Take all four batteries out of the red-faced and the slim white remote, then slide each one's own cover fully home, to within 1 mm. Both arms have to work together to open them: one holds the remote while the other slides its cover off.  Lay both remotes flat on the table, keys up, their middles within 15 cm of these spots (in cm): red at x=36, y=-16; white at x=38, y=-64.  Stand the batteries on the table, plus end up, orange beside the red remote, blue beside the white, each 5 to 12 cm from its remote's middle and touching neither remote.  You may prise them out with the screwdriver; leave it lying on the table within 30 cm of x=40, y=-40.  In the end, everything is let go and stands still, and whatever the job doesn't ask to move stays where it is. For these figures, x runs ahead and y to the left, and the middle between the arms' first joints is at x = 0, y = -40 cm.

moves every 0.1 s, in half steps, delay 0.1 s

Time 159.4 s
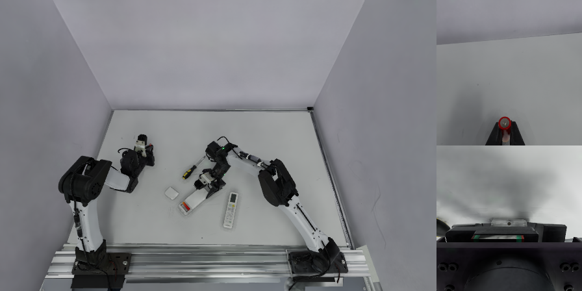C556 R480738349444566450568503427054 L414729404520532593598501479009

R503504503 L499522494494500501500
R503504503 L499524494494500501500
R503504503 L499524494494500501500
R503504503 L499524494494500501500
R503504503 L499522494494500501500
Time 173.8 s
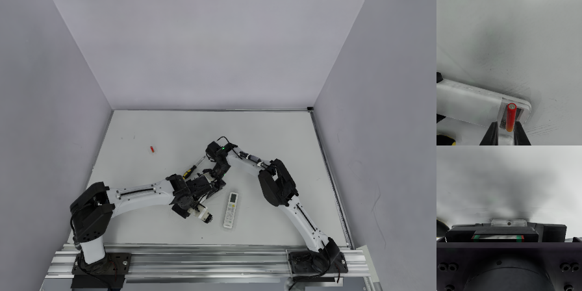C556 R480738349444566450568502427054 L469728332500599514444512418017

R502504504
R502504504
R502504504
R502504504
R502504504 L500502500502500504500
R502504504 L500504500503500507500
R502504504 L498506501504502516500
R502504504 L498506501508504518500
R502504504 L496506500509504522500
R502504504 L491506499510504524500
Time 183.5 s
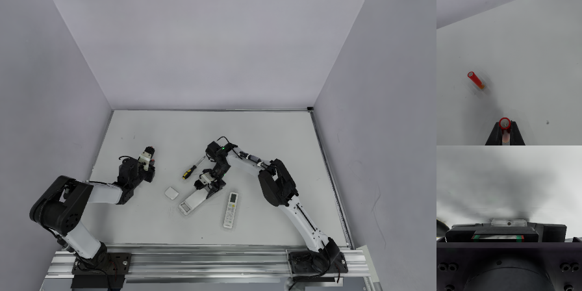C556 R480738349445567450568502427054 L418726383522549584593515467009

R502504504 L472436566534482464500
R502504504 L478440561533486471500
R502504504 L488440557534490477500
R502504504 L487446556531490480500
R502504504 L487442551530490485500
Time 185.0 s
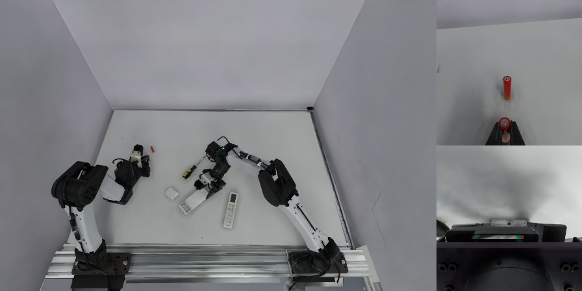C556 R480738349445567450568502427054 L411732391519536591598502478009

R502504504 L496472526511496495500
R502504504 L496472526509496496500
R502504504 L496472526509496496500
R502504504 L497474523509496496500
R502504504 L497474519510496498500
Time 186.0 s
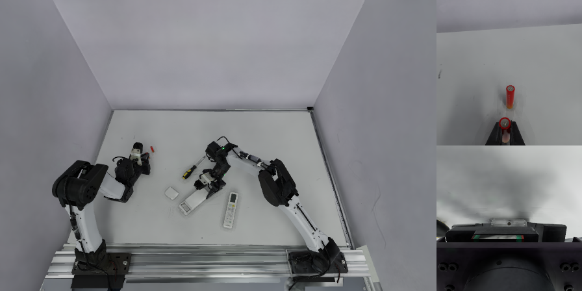C556 R480738349445567450568502427054 L411730394519534592598501480009

R502504504 L499488503
R502504504 L499492503
R502504504 L501494502
R502504504 L500496500
R502504504
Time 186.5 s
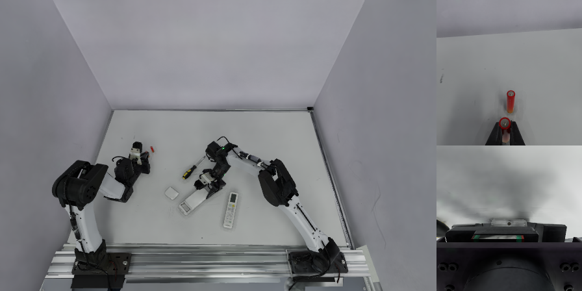C556 R480738349445567450568502427054 L411729394519532593598501480009

R502504504 L499504498
R502504504 L501510497496500502500
R502504504 L501512497
R502504504 L500518496
R502504504 L500522496494500502500
R502504504 L500524496493500503500
R502504504 L499526494493500503500
R502504504 L499528494492500501500
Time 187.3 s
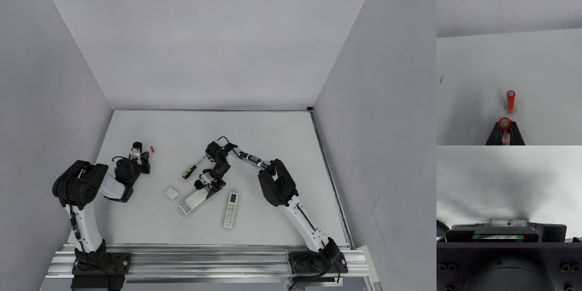C556 R480738349445567450568502427054 L411729394519532593598501480009

R502504504 L499530494492500501500
R502504504 L499532494490500502500
R502504504 L499530494492500501500
R502504504 L499528494492500501500
R502504504 L499530492490500502500
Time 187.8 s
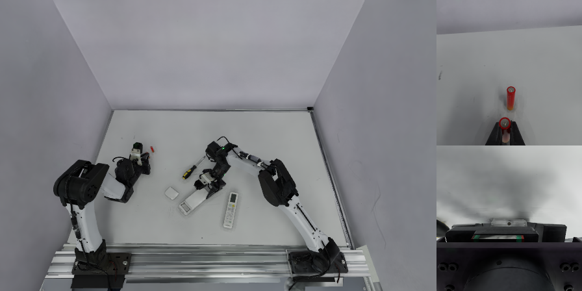C556 R480738349445567450568502427054 L411731394519533592598501480009

R502504504 L499530492490500502500
R502504504 L499530492492500501500
R502504504 L499534492490500502500
R502504504 L499536492490500502500
R502504504 L498538490488500503500
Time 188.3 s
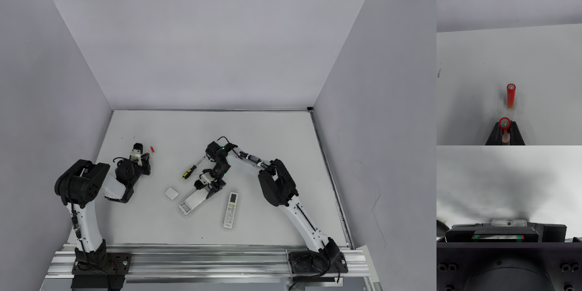C556 R480738349445567450568502427054 L411732394519533592598501480009

R502504504 L500500500500500500500
R502504504
R502504504
R502504504
R502504504 L500502500500500500507
R502504504 L500502500500500500507
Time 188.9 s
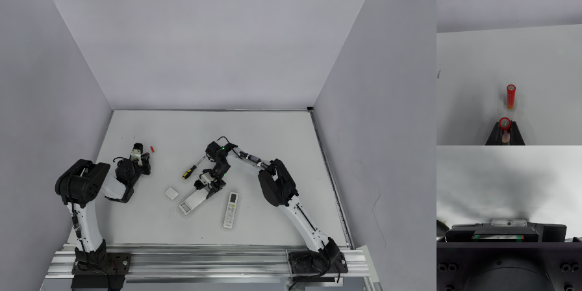C556 R480738349445567450568502427054 L411732394519533592598501480010

R502504504 L500502500500500500506
R502504504
R502504504
R502504504
R502504504
R502504504
R502504504 L499502498498500501520
R502504504 L499502498498500501520
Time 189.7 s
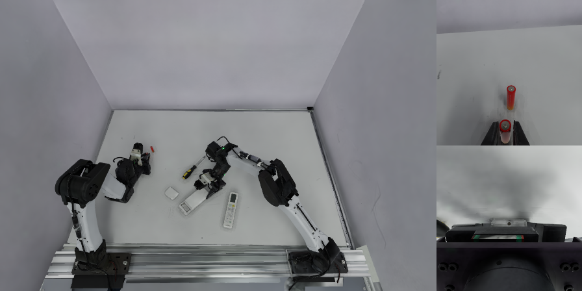C556 R480738349445567450568502427054 L411731394519533593598501480022

R502504504 L498496490498500501513
R502504504 L497488482
R502504504 L493476468
R502504504 L492466456
R502504504 L491468454
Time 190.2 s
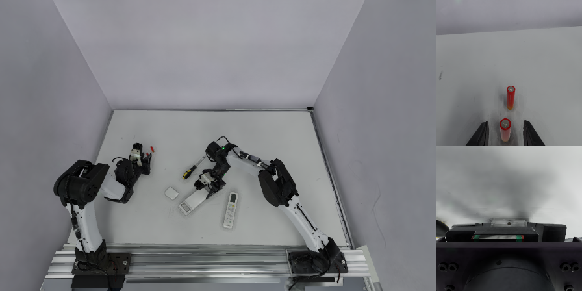C556 R480738349445567450568502427054 L410728392519532593598501480035

R502504504 L492478460
R502504504 L494500470492500501500
R502504504 L496514476490500502500
R502504504 L496518480490500502500
R502504504 L496516480492500501500
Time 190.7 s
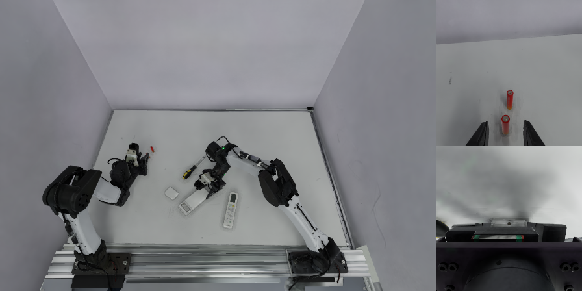C556 R480738349445567450568502427054 L410723389519530594598501480035

R502504504 L497516482492500501500
R502504504 L497516482492500501500
R502504504 L498512486494500501500
R502504504 L499504492
R502504504
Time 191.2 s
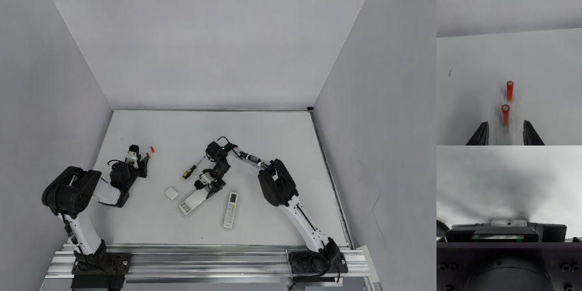C556 R480738349445567450568502427054 L409726387519533592598501480035

R502504504
R502504504
R502504504
R502504504 L504514483491504504535
R502504504 L508528468479508507535
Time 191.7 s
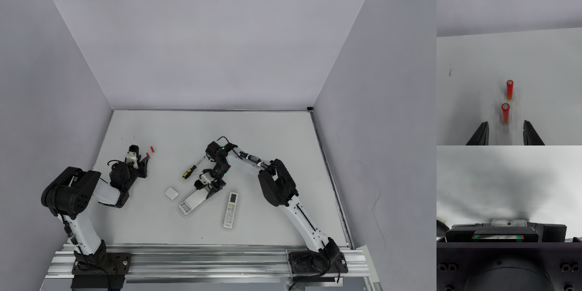C556 R480738349445567450568502427054 L409726387519534592598501480047

R502504504 L519536442470512511523
R502504504 L528540427464518513500
R502504504 L529538435469518513500
R502504504 L539544429467522514500
R502504504 L545546422465524515500
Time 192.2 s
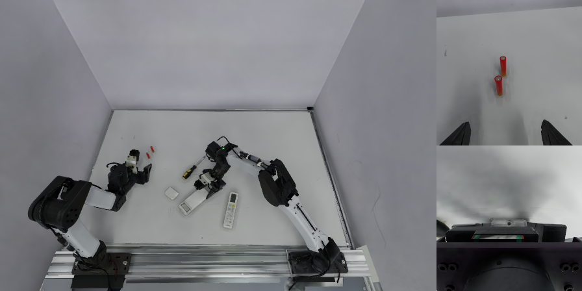C556 R480738349445567450568502427054 L411728378521547586597501476070

R502504504 L544546420465524515500
R502504504 L550538418466526517500
R502504504 L552536417466526517500
R502504504 L547536421468524516500
R502504504 L551530420468524516500
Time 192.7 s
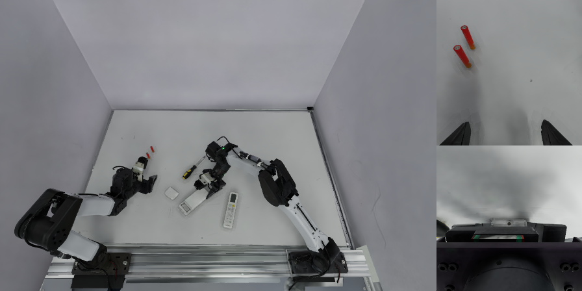C556 R480738349445567450568502427054 L420730365529562573593502463070

R502504504 L552526419468526516500
R502504504 L546522430473522514500
R502504504 L550506444479522511500
R502504504 L550496459484518509500
R502504504 L553488466488518507500
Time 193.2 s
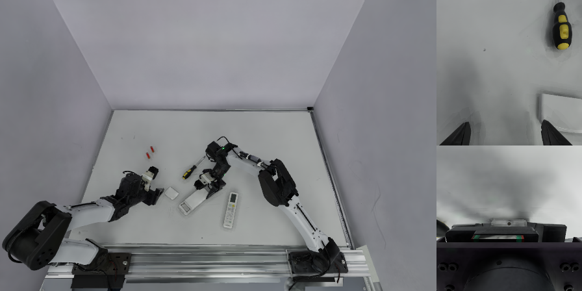C556 R480738349445567450568502427054 L429733353534573559586501449070

R502504504 L553484477493516503500
R502504504 L543486484496512502500
R502504504 L537490491498510501500
R502504504 L535488496500508500500
R502504504 L533484501502508499500
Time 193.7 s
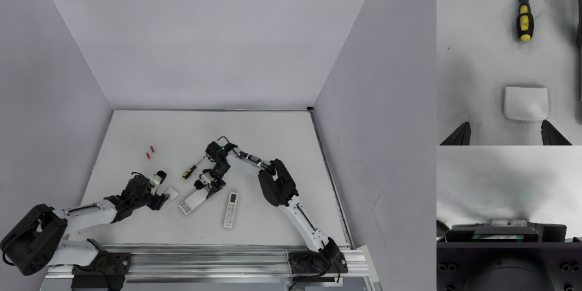C556 R480738349445567450568502427054 L436732348538576553581500441070

R502504504 L528484505502506499500
R502504504 L528488503
R502504504 L527492502501506502500
R502504504 L530494498499506503500
R502504504 L524494501
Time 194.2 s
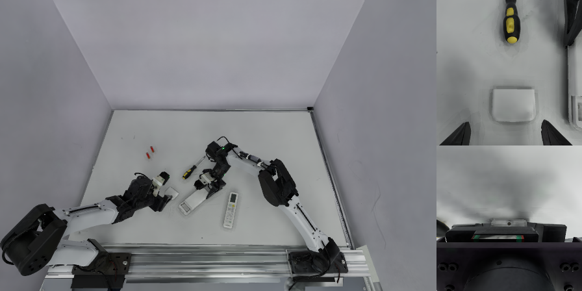C556 R480738349445567450568502427054 L439731346540576551579499439070

R502504504 L519496505
R502504504 L513498505
R502504504 L512498508
R502504504 L512498508
R502504504 L512498508
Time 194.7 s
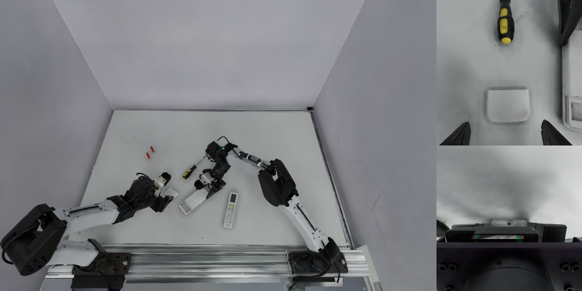C556 R480738349445567450568502427054 L440730346540576551579500438070

R502504504 L509498507
R502504504 L506500504
R502504504
R502504504
R502504504
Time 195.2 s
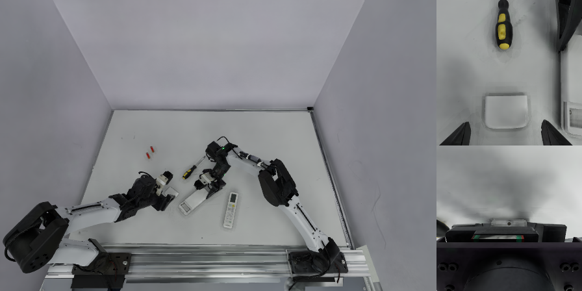C556 R480738349445567450568502427054 L441730347540576551578500438070

R502504504
R502504504
R502504504 L501504502
R502504504 L502506504502500499500
R502504504 L504516505
R502504504 L506518508
R502504504 L506514508507500495500
R502504504 L505512507507500495500
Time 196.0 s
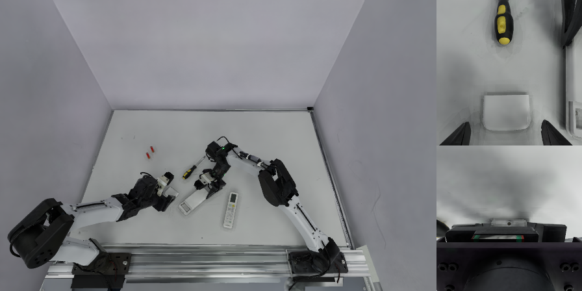C556 R480738349445567450568502427054 L442733347539578550579500438070

R502504504 L503512503505500496500
R502504504 L499520498
R502504504 L495526493
R502504504 L495524493
R502504504 L495524493
